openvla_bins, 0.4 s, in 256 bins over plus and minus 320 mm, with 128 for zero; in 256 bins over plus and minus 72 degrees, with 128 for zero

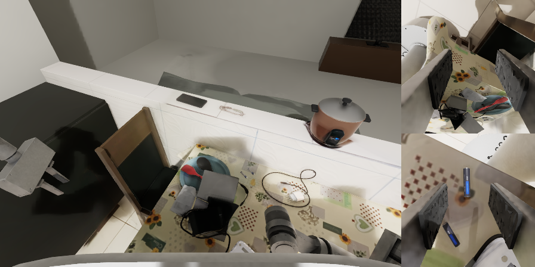R 187 534 562, 1 90 43, -100 0 1, 38. L -505 190 692, 30 67 68, -12 -68 73, 42. Base. Camera 850, -1 -73 -68

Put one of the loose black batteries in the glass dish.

129 136 132 128 127 127 94 128 128 128 128 128 128 115 128 128 128
